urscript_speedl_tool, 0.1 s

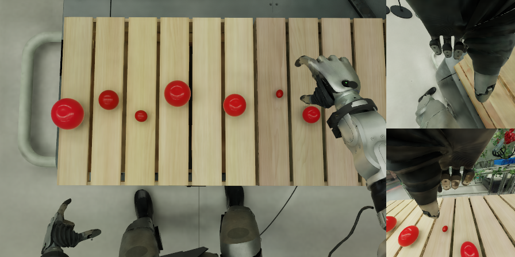R 213 693 172, -24 97 5, 14 8 -99, 54, tips -12 -71 136, -13 -143 139, 3 -89 86, 15 -87 85, 32 -94 83. L -248 899 -107, 68 68 26, -67 44 60, 93, tips -9 50 135, -13 165 126, 9 88 86, 22 90 84, 38 96 78. Camera 1105, 1 99 12, 100 -1 0

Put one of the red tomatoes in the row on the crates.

speedl(in_tool([0.027, 0.039, 0.048, -0.03, 0.13, 0.04]), a=5) # right
rq_move(106) # right
set_thumb([0.000, 0.000, 0.000]) # right
set_index([0.000, 0.000, 0.000]) # right
set_middle([0.000, 0.000, 0.000]) # right
set_ring([0.000, 0.000, 0.000]) # right
set_little([0.000, 0.000, 0.000]) # right
speedl(in_tool([-0.061, -0.006, -0.119, -0.08, 0.28, 0.33]), a=5) # left
rq_move(0) # left
set_thumb([0.000, 0.000, 0.000]) # left
set_index([0.000, 0.000, 0.000]) # left
set_middle([0.000, 0.000, 0.000]) # left
set_ring([0.000, 0.000, 0.000]) # left
set_little([0.000, 0.000, 0.000]) # left
